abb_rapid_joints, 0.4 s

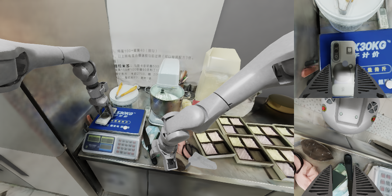R joints 54 -27 -138 -130 -28 -14 50, 390 -37 68, 27 8 -96, -17 98 3, 62. L joints -49 38 117 -58 -116 67 8, 621 289 146, 14 -4 -99, -23 -97 1, 74. Base. Camera 55 24 685, 81 0 -58, 0 -100 0
T_ROB_R: MoveAbsJ [54.4,-27.1,-138.2,-130.5,-28.4,-14.2,50.5], vmax, fine, tool0;
T_ROB_R: g_MoveTo 62.1;
T_ROB_L: MoveAbsJ [-48.9,37.6,117.0,-58.3,-116.4,66.9,8.0], vmax, fine, tool0;
T_ROB_L: g_MoveTo 73.6;
Set_base [0.0,0.0,0.0];

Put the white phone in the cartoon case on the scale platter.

T_ROB_R: MoveAbsJ [52.3,-25.7,-138.1,-130.7,-31.9,-15.0,51.2], vmax, fine, tool0;
T_ROB_R: g_MoveTo 48.0;
T_ROB_L: MoveAbsJ [-49.6,35.8,122.6,-57.1,-117.2,63.8,4.8], vmax, fine, tool0;
T_ROB_L: g_MoveTo 64.3;
